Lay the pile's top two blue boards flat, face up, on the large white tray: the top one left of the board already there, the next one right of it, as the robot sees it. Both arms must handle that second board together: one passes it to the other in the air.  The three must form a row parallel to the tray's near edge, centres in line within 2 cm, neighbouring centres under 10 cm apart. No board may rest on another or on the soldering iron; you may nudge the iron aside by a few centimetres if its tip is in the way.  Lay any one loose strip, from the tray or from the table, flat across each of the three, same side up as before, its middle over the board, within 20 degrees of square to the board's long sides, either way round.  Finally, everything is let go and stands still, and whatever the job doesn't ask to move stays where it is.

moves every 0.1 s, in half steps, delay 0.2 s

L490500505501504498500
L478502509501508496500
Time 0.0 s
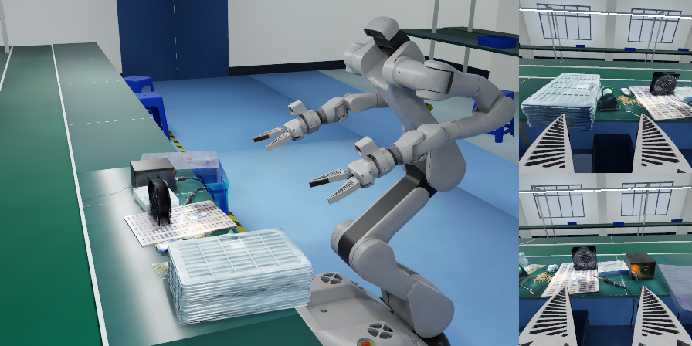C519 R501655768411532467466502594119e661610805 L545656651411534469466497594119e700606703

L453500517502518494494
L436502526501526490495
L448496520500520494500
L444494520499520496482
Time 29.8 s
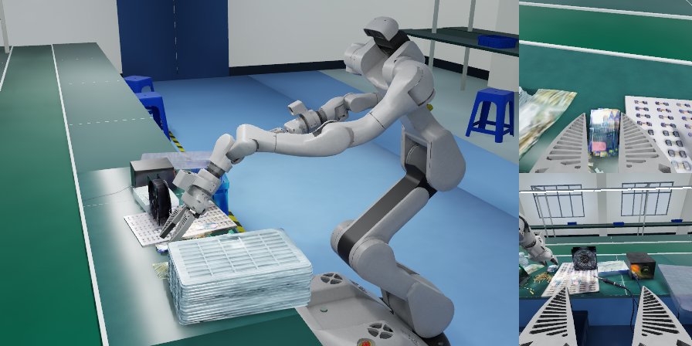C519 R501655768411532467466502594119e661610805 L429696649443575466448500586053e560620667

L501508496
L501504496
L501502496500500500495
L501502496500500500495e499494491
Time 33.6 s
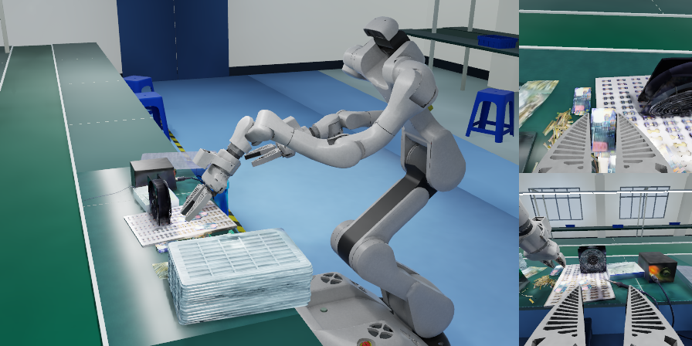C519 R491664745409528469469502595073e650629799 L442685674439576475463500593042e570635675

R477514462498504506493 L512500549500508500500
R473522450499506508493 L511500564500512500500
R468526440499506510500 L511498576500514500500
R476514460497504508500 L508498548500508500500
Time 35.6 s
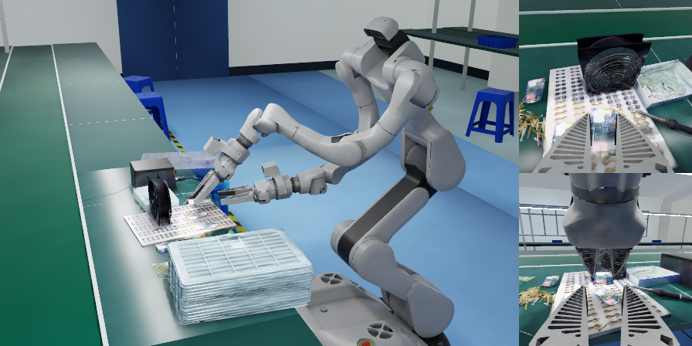C519 R467684710402511482482499598062e614651778 L446684705436575486479500598042e573637686

R489500494
R487498495
R489498496e481508506
R492498499e484508509
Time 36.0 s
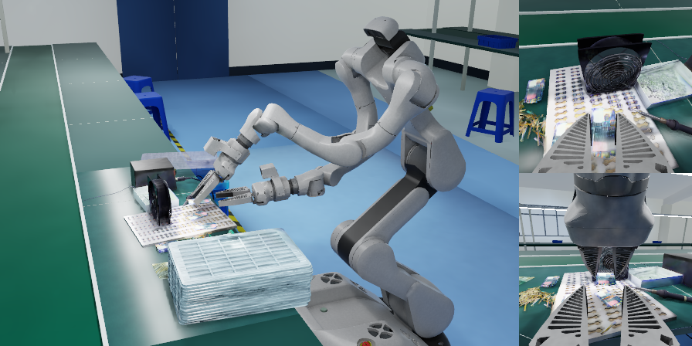C519 R465685709402511482482499598062e612652777 L446684705436575486479500598042e573637686

R496498499
hold
hold
hold
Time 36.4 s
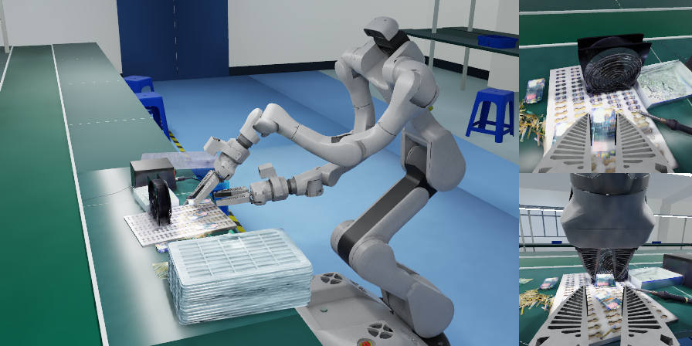C519 R464685709402511482482500598062e609653778 L446684705436575486479500598042e573637686

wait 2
R494500498
R486500497500498500500
R476500496
R471500498500496500500
R477500500
R480500501
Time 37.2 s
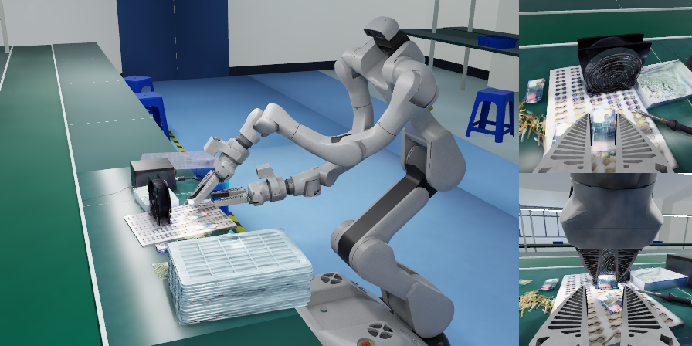C519 R461685707402511481481500598062e607653778 L446684705436575486479500598042e573637686

R481502500
R481502500
R485500501
R487500502
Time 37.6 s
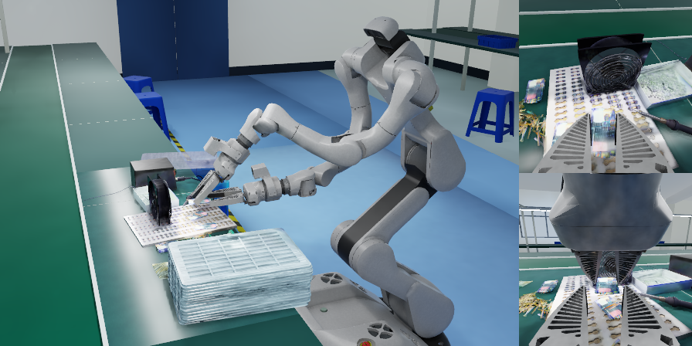C519 R458685707403510480480500598062e605654777 L446684705436575486479500598042e573637686

R487502502e486504503
R487502502e483504505
R490500499
R494500498502500501495
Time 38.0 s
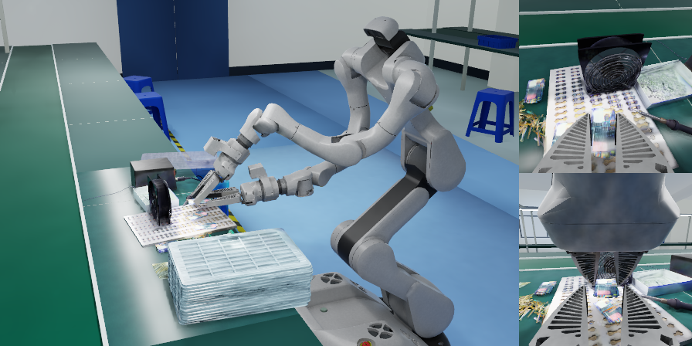C519 R455685707403510480480500598062e603654777 L446684705436575486479500598042e573637686

R498502499500500500495
R500502500500500500492
R500500500500500500492
R500498500500500500492
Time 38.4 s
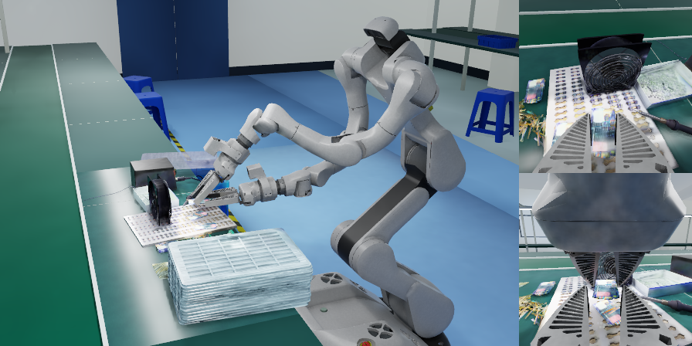C519 R454685707403511480480500598056e601655777 L446684705436575486479500598042e573637686

R498498499500500500492
R500498500500500500492
R500498500500500500492
R500498500500500500495
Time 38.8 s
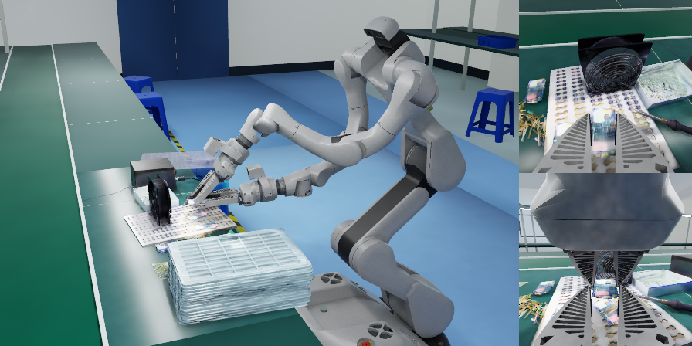C519 R454685707403511480480500598047e601655777 L446684705436575486479500598042e573637686

R500498500499500502495
R500498500499500502506
hold
hold
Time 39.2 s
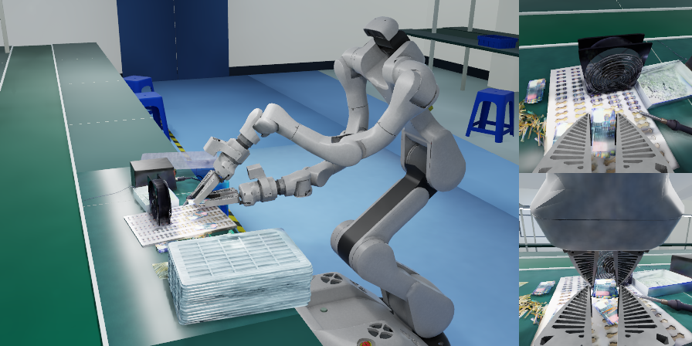C519 R454685707403511480480500598047e601655777 L446684705436575486479500598042e573637686

hold
L499500502501500498514
L499500502501500498514
L500500500500500500509
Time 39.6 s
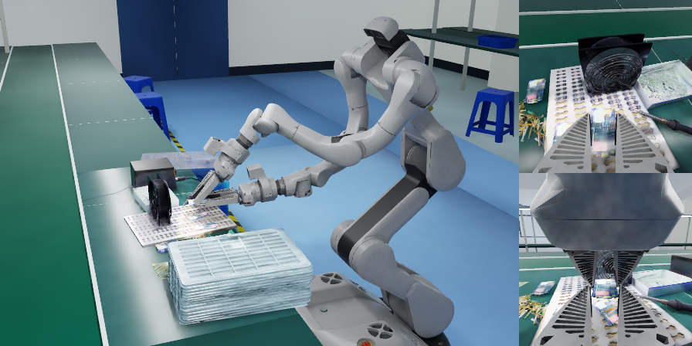C519 R454685707402510480480500598047e601655777 L446684705436575486479500598044e573637686

hold
hold
hold
L500490500
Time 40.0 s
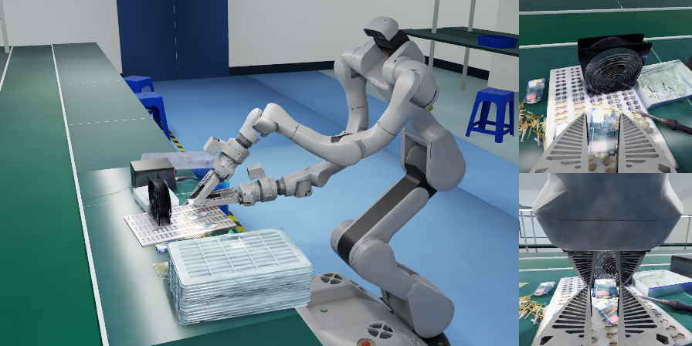C519 R454685707402510480480500598047e601655777 L446684705436575486479500598054e572637686

L500480500
R496500505501494498500 L501468498500506500500
R494500511501488498500 L504462495501512498500
R487510536502480494500 L508472484499522497500
R482516549503472492500 L511482474499532497500
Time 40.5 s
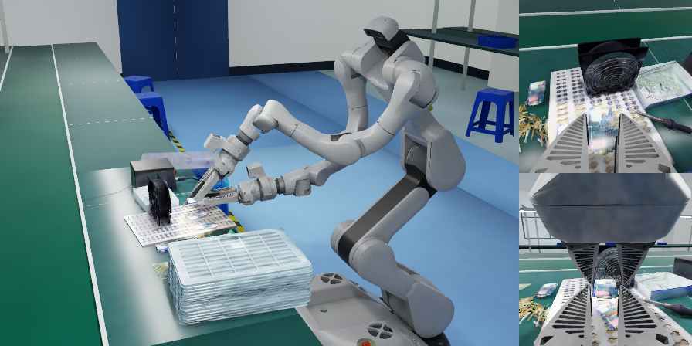C519 R453683706403509477477500597047e601655780 L446680705436576488481500598054e571636684

R480520561505466493500 L513490452495536496500
R480526561506466494500 L511490434493532495500e490432345
R489522543506478496500 L501490437492516499500
R493524531504480495500 L499490449494514500500
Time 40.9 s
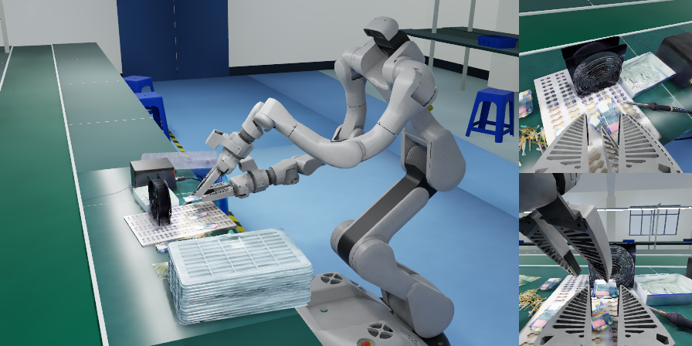C519 R449685715410513458458501591047e598657794 L450678706438578506506498600054e569630665

R492530529503478492500 L506492477499522497500
R488530534504480495500 L504490470498520499500
R490518522503486497500 L501490473498512499500
R490514516501488498500 L500494477496508499500e499450455
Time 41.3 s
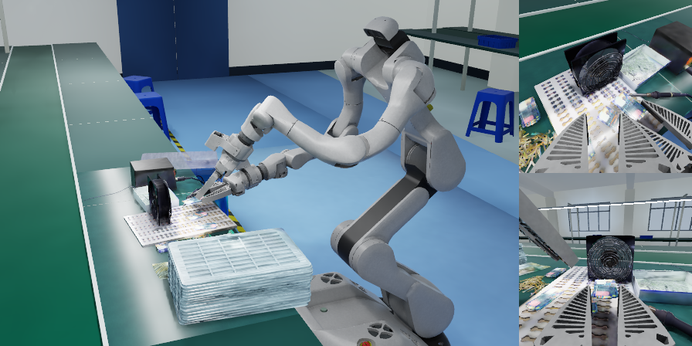C519 R447689721419517444444500583047e593657805 L452677700440579513521499598054e569621650

R492514512501488498500 L500496483498508499500e498448457
R491512514501490498500 L493488472
R492508510501490498500 L496490482499502502500
R494508511500492500500 L501496496500506500500e498462476
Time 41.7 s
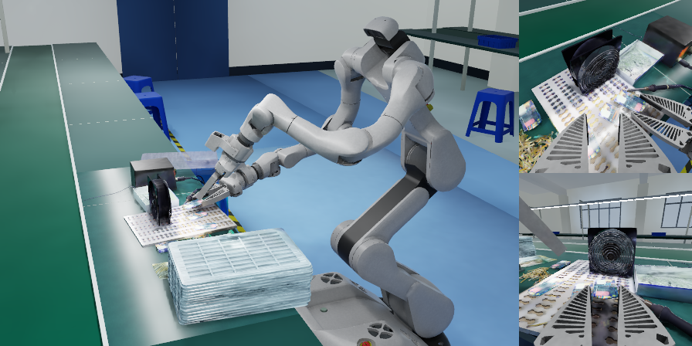C519 R446693723425519437436500577047e588656809 L452676697442580517528500596054e568612641

R492504510500494500500 L498496493e497454473
R494506506501494498500 L490486481
R494506506501492498500 L491490488
R495504507 L497498497
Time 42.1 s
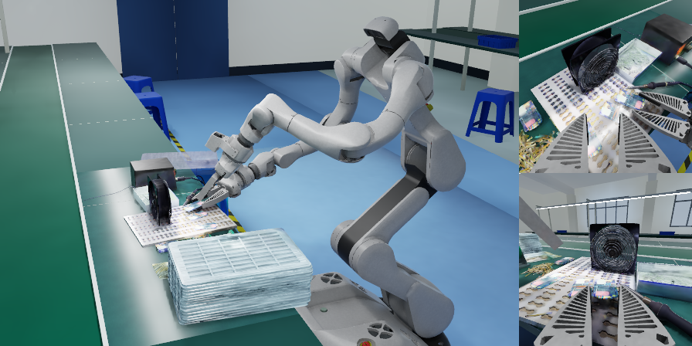C519 R446695724429520433431499573047e585656811 L453676697443580519530499595054e568606638

R494498506 Le497476490
R496496505 Le497476490
R497496503 L491490488
R497496503
